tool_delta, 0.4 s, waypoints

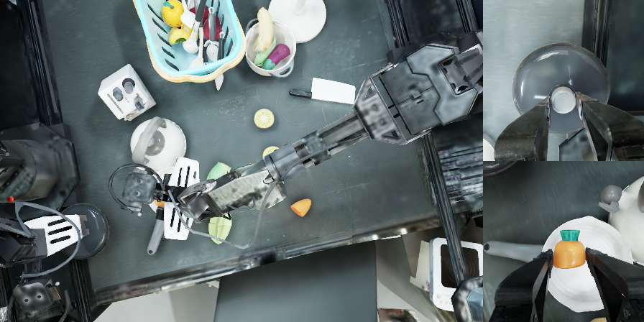R -164 660 -43, -61 79 -6, 13 17 98, 33. L -334 633 -111, 5 99 -16, -96 1 -28, 26. Camera 727, 0 100 6, 100 0 0

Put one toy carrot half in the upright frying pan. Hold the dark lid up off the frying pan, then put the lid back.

R480507531499498499486 L500500500500500500487
